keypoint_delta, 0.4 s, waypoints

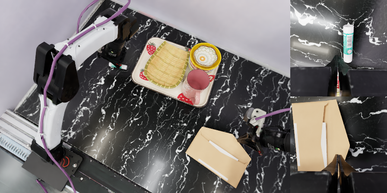R 343 684 64, -60 75 27, 57 17 80, 0. L -121 711 377, -33 94 2, 26 7 96, 0. Camera 766, 0 95 31, 100 0 0

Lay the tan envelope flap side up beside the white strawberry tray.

R500502501500500498500500498 L503485509509501510511503510
